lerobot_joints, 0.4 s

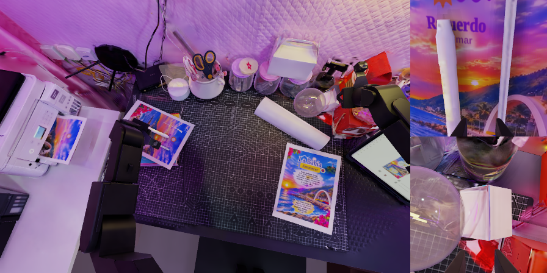R joints -63 22 66 -53 -64 -12 55, 663 -186 148, 47 12 -87, 25 -97 0, 20. L joints 28 -48 -17 69 -97 -64 61, 444 517 88, 26 -9 -96, -91 30 -28, 20. Camera 232 195 828, 30 12 -94, 15 -99 -8
{"right_j1.pos": -62.5, "right_j2.pos": 21.9, "right_j3.pos": 66.4, "right_j4.pos": -53.0, "right_j5.pos": -63.7, "right_j6.pos": -12.4, "right_j7.pos": 55.1, "right_grip.pos": 20, "left_j1.pos": 28.2, "left_j2.pos": -48.0, "left_j3.pos": -16.7, "left_j4.pos": 69.0, "left_j5.pos": -96.9, "left_j6.pos": -63.6, "left_j7.pos": 60.6, "left_grip.pos": 20}

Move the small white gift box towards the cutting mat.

{"right_j1.pos": -63.1, "right_j2.pos": 21.8, "right_j3.pos": 66.2, "right_j4.pos": -52.5, "right_j5.pos": -63.8, "right_j6.pos": -12.5, "right_j7.pos": 55.1, "right_grip.pos": 20, "left_j1.pos": 17.0, "left_j2.pos": -47.2, "left_j3.pos": 2.1, "left_j4.pos": 81.2, "left_j5.pos": -90.4, "left_j6.pos": -59.1, "left_j7.pos": 55.3, "left_grip.pos": 20}
